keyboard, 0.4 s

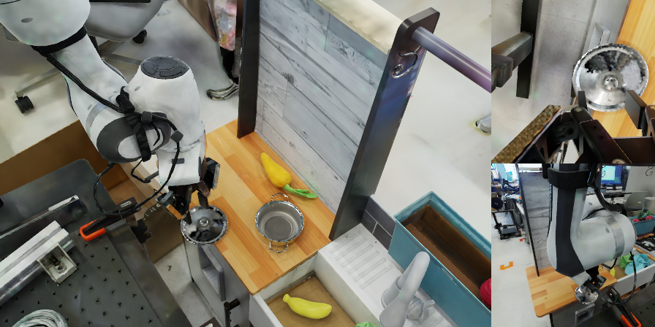R -100 817 528, 5 99 -9, 67 4 74, 40. Camera 884, 0 78 62, 100 0 0

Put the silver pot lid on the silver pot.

-
